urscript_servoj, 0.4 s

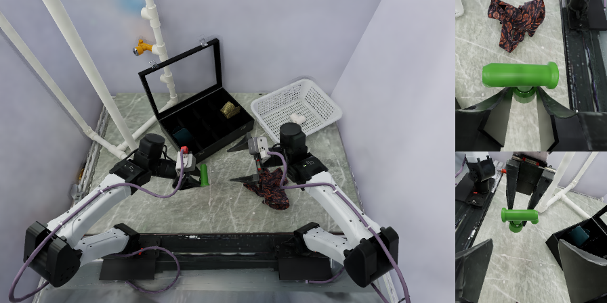R joints 26 62 51 -9 -68 -35, 194 -48 288, -8 99 -13, 96 11 27, 87. L joints -30 63 47 -22 54 33, 182 53 209, -1 -93 -36, -100 1 0, 32. Camera -156 -20 969, 50 -2 -86, -1 -100 2
servoj([0.4476, 1.0848, 0.8855, -0.1563, -1.1847, -0.6066]) # right
rq_move(3) # right
servoj([-0.5203, 1.1046, 0.8200, -0.3857, 0.9474, 0.5735]) # left
rq_move(163) # left

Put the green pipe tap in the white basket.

servoj([0.4544, 1.0970, 0.8492, -0.1146, -1.1889, -0.6086]) # right
rq_move(1) # right
servoj([-0.5584, 1.1342, 0.8026, -0.1729, 1.0066, 0.4528]) # left
rq_move(255) # left
